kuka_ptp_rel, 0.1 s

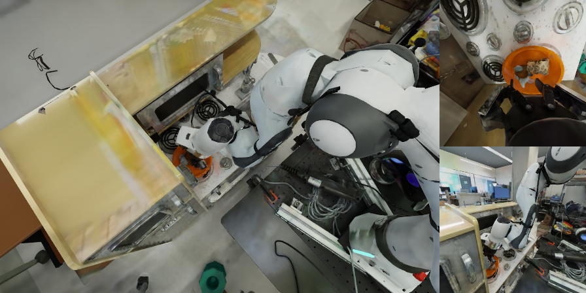R joints 4 61 9 -101 -72 184 0, 589 258 83, 28 23 -93, -95 21 -24, 62. Camera 306 333 973, 25 -20 -95, -63 -78 0

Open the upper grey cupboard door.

PTP_REL {A1 -4.96, A2 -2.59, A3 4.98, A4 -3.94, A5 2.31, A6 -3.43, A7 -4.21}
GRIP(61.4)
